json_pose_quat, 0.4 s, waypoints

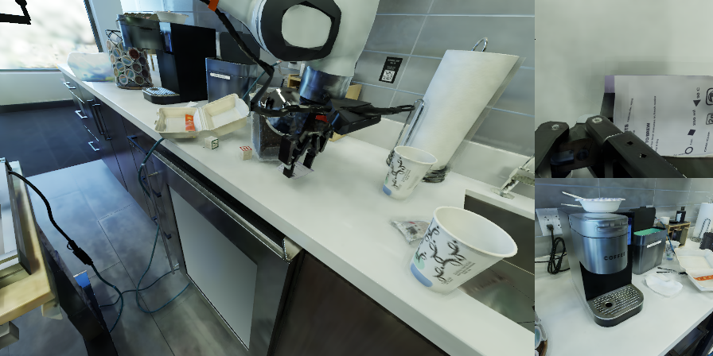R 578 -484 51, 0 10 -100, -100 8 1, 69. Camera 202 -706 298, 64 54 -55, 68 -72 9
{"arm": {"position": [0.578, -0.484, 0.051], "rotation": [0.033, -0.678, 0.734, 0.038], "gripper": 0.069}}

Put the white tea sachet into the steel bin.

{"arm": {"position": [0.532, -0.425, 0.163], "rotation": [0.075, -0.626, 0.776, -0.021], "gripper": 0.029}}
